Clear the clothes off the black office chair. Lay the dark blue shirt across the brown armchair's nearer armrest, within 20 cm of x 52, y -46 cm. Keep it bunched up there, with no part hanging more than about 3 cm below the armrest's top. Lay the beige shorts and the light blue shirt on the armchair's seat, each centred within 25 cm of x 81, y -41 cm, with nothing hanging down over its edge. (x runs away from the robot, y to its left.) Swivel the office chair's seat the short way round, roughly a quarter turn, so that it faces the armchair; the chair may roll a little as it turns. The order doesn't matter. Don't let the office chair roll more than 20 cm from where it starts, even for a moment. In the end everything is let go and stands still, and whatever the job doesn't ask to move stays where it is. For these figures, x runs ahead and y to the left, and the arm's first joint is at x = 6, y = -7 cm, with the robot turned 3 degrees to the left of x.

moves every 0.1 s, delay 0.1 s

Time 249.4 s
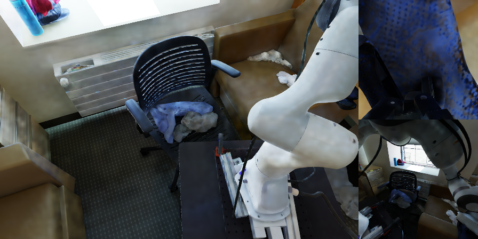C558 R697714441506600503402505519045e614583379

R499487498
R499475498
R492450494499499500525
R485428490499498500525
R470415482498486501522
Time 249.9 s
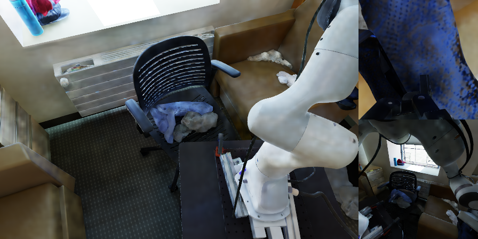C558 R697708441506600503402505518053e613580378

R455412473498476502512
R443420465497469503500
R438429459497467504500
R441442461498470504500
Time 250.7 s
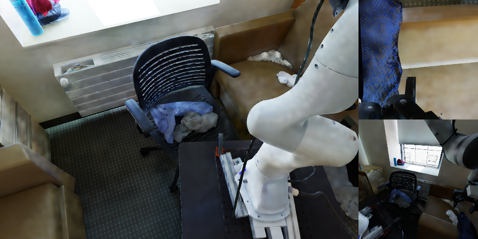C558 R678669430500600500405500470069e598555356

R483494488500494500500
R488498491
R491500492
R492499493
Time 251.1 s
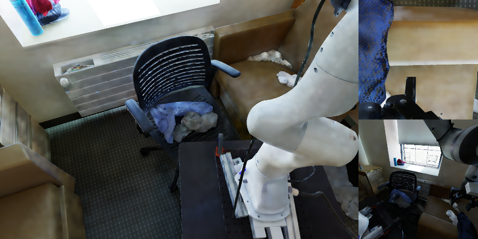C558 R674667428499600501407499464069e596552352

R492499494
R493498495
R495497497
R498498499
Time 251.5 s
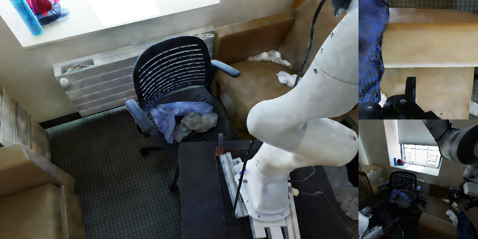C558 R673667427499600500407499463069e595552351

hold
R502501502
R502502502
R502502502
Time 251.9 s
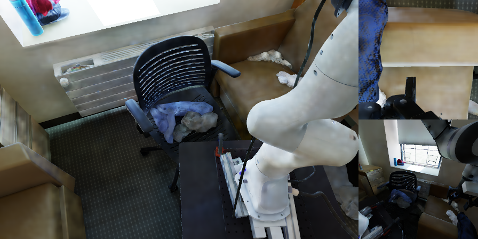C558 R672666426499600501407499463069e595551349

R502501502
R502501502
R502501501
R502501501
R501501501
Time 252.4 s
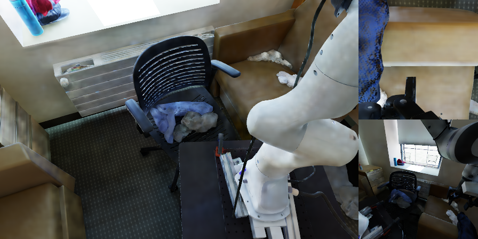C558 R672666426499600501407500463069e595551349

R501501501
R501501501
R502501501
R502501501
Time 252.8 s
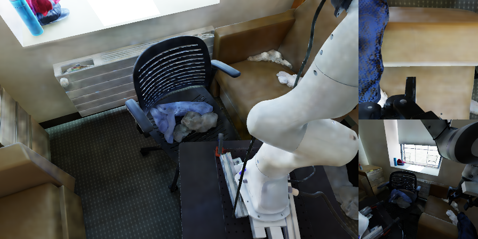C558 R672667426499600501407500464069e595551349

R502501501
R502500501
R502500501
R501499501
hold
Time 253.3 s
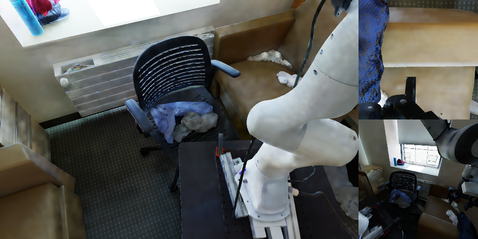C558 R672667427500600501407500464069e595551350

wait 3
R491502501
R483504502499500502500
R459509505498499504500
R436514506496498506500
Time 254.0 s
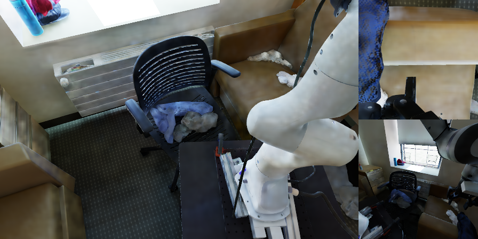C558 R671667428499600500407500464069e594551350

R416517506496498508500
R405516504496498509500
R400513502496498510500
R399511500496498510500
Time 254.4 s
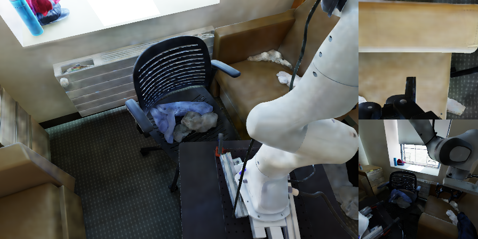C558 R649674433494600495408492461069e591551351

R400511499497498511500
R401511499497498511500
R402512499497499511500
R402512499496499511500
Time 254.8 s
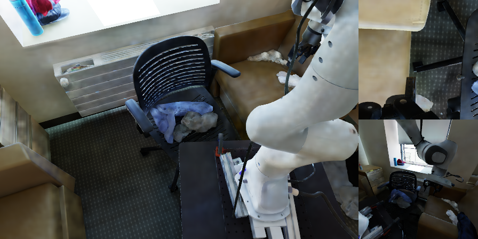C558 R620680436486598490411483459069e586550351

R403512500496499511500
R404512501496499510500
R406514502495499510500
R407516503495499510500
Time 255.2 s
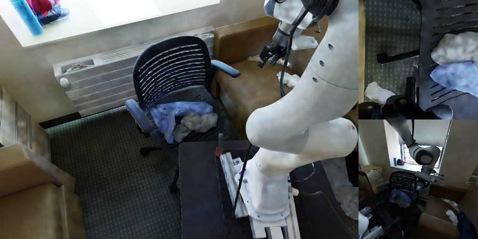C558 R591684438477596486414473457069e581550353

R408519504495498510500
R410521506495498510500
R413527508495499510500
R415533510495499510500
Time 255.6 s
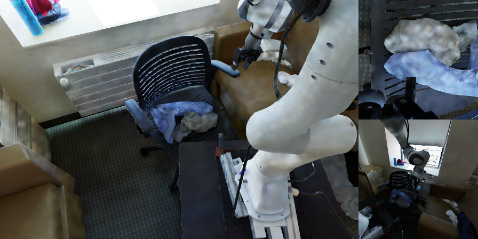C558 R562689439469593480418463456069e576553359

R419544509495499510500
R423552508495499510500
R429562506495499510500
R434569505495499511500
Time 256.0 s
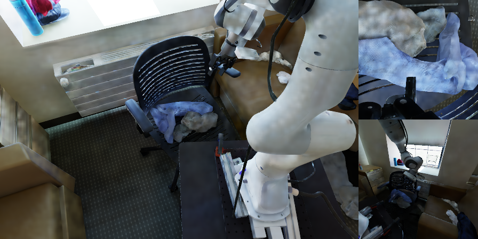C558 R537701439462589474423454456069e572560371

R440575503496498511500
R445579503497498511500
R449579502497498511500
R451578502497498511500
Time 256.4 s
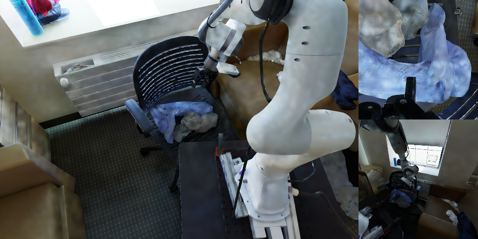C558 R520722438455583468428445458069e568575386

R457568503498498510500
R462559505499498509500
R471543507500499507500
R478530507501499506500
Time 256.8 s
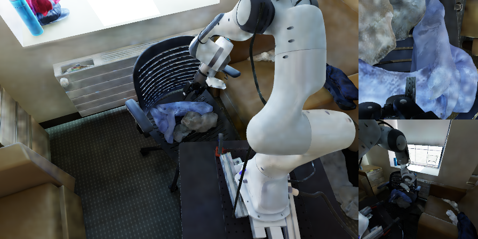C558 R508743436450578463433438459069e566593396

R486516508502500504500
R491506507502500503500
R494500505502500503500
R496498503502500502500
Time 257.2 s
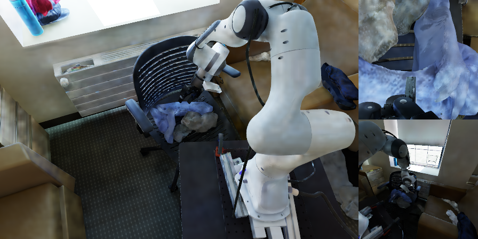C558 R504749437448577463434436459069e565601399

R496498502
R497498501
R498499500
hold
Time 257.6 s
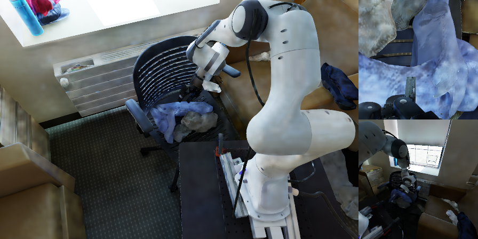C558 R503748438447577464435436459069e565601399

hold
hold
hold
R502500499
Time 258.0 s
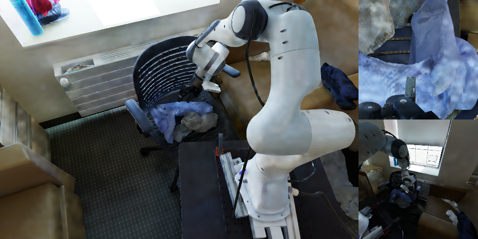C558 R503748438447576464436436458069e564601399

R502500499
R502500499
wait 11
R494506495
R488513491
R477526483
R467537478
R464542477500499502500
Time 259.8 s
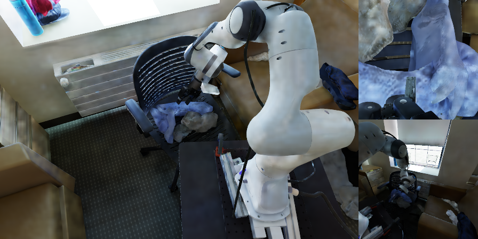C558 R501751435448577464435437458069e562602399

R466543480
R471538488
R475533495501501503500
R478528500501501503500
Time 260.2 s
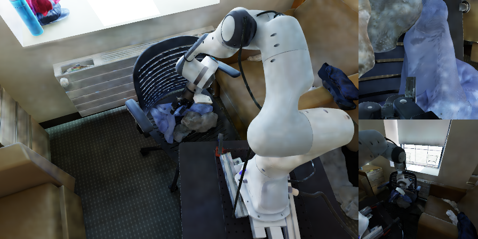C558 R493761426449578463435437457069e558609400

R480524501501501503500
R484518504500502503500
R487513506500502503500
R490509507500502503460
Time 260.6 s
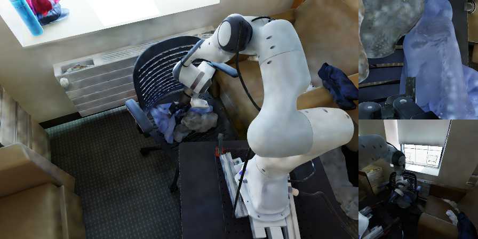C558 R489767424449577463436437457069e556614400

R491507507500501502460
R492506506500501502460
R492506505500501502460
R493506504500501502460
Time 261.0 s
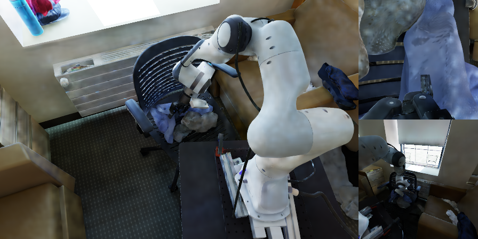C558 R489767425448577464436437457042e556615401

R494505502500501502463
R496504501500501502473
R497504499499500501479
R498504499499500501482
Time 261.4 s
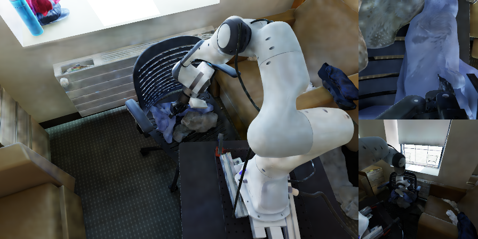C558 R487768426447577464436436457017e556616401

R498504499499500501485
R498504499499500501485
R498504499499500501485
R498504499
R498504499
R498503498
R498503498
R498503498
R498503498
R498503498
R498503498
R498503498
R498503498
R498503498
R498503498
R498492498500500500490
R498480498
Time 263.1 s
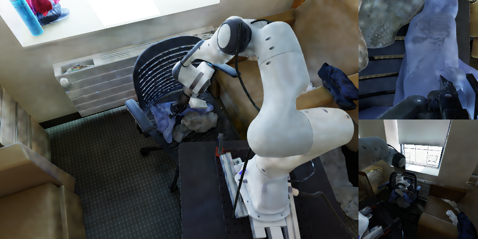C558 R488768426447577464436436457014e556616401

R499454498501500498490
R499428498502500497490
R502405497502501495490
R507391495503501493490
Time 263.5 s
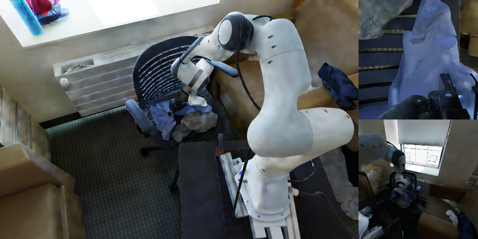C558 R486760428447577465436437456014e556610399

R512385488503501492490
R515385482502501491490
R519387476502500489490
R522390474502500488490
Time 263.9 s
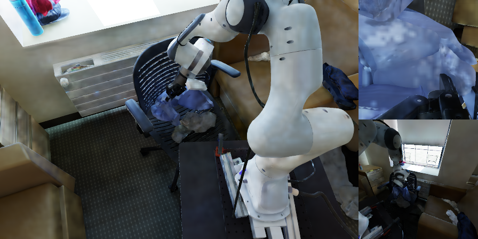C558 R484731431450581470434442453014e557586390

R526393473503500487490
R530395473504500486490
R532400474504500486490
R532404475504501487490
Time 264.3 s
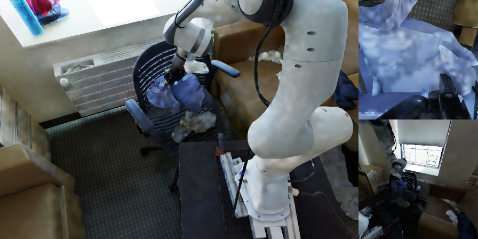C558 R485702428457586473430449450014e557564373

R530417476504502488490
R529429478503502489490
R526448480502502491490
R524463482501502492490
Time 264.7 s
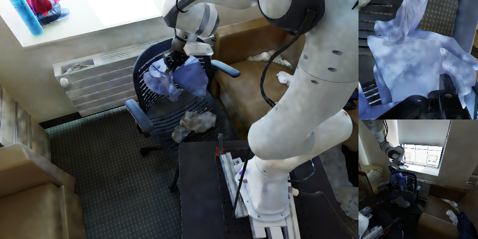C558 R488679426463590478426457448014e560552355

R521478485500502493490
R519489487500501494490
R517494489499501495490
R516495490499501496490
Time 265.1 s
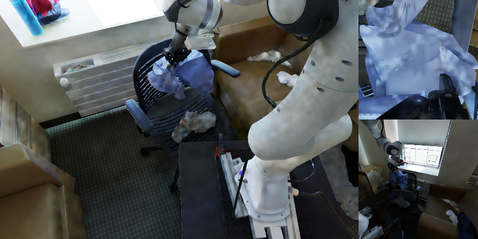C558 R490672424466592479425460447014e562549348

R515495491499502496490
R515494491499502496490
R512494492500501497490
R508494494
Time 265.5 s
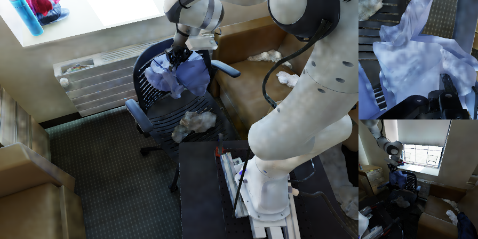C558 R492672423468592478424461448014e562549347

R505496496
R502499498
hold
R499502501
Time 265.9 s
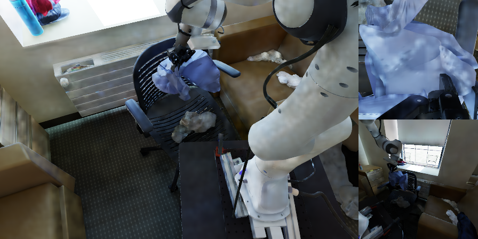C558 R494671421469593479423463448014e563548344

R498502502
R498502503
R498501503
R498501503
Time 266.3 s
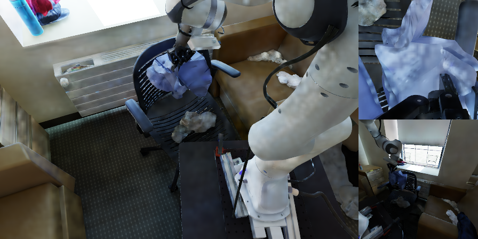C558 R494671421469593479423463448014e563548344

R498501503
R498501503
R498501503
R498501503
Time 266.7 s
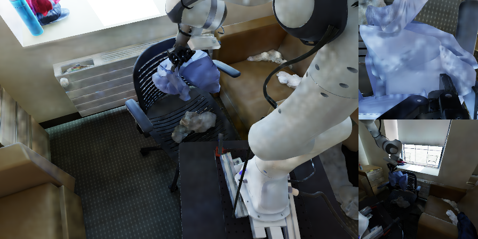C558 R494671421469593479423463448014e563548344

R498501503
R498501503
R499501502
hold
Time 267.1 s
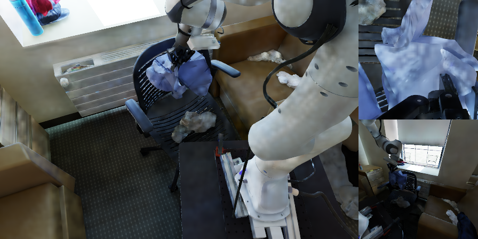C558 R494671422469593479423462448014e563548345

hold
hold
hold
hold
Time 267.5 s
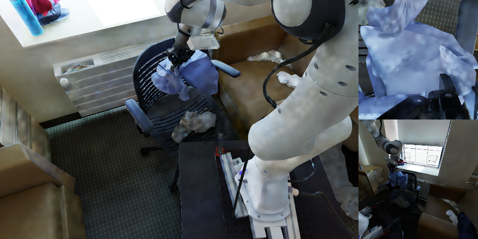C558 R494671422469593479423462449014e563548345

hold
hold
hold
hold
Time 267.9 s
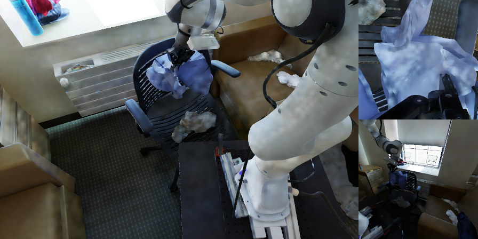C558 R494671422469593479423462449014e563548345

hold
hold
hold
hold
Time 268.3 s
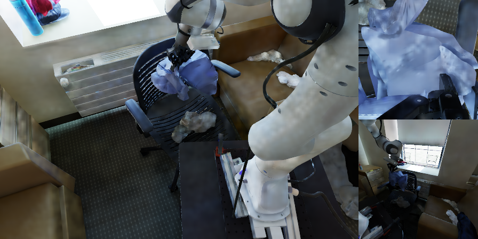C558 R494671422469593479423462449014e563548345

hold
hold
hold
hold
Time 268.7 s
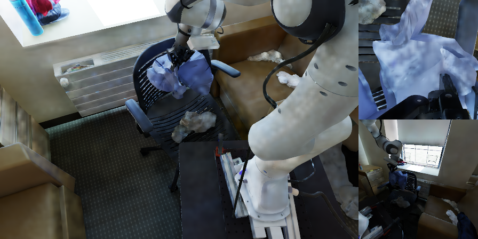C558 R494671422469593479423462448014e563548345

hold
hold
hold
hold
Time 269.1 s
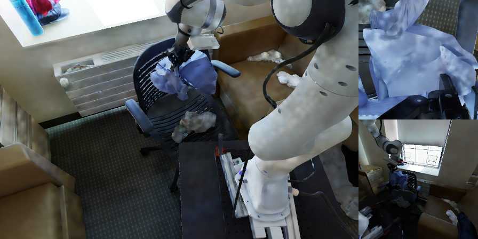C558 R494671422469593479423462448014e563548345

hold
hold
hold
hold
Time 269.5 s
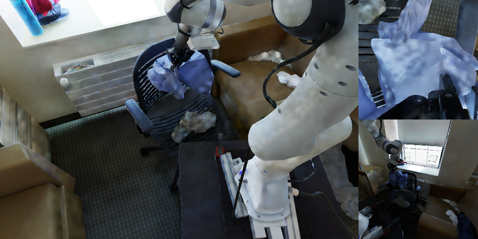C558 R494671422469593479423462448014e563548345

hold
hold
hold
hold
